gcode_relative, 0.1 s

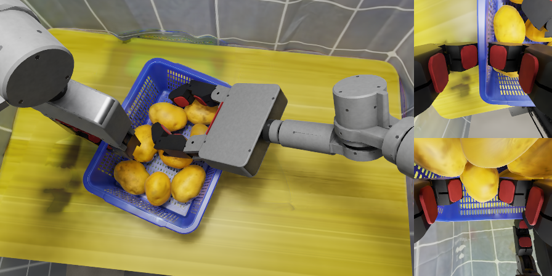R 568 94 55, 31 73 -61, -90 43 6, 40. L 494 213 90, 0 0 -100, -45 -90 0, 2. Camera 305 4 787, 27 -1 -96, 0 -100 1

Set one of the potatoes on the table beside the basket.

T1 G91 G1 X1.1 Y-1.0 Z10.3 A0.0 B0.0 C0.0 S29.7
T2 G91 G1 X0.0 Y0.0 Z0.0 A0.0 B0.0 C0.0 S0.0
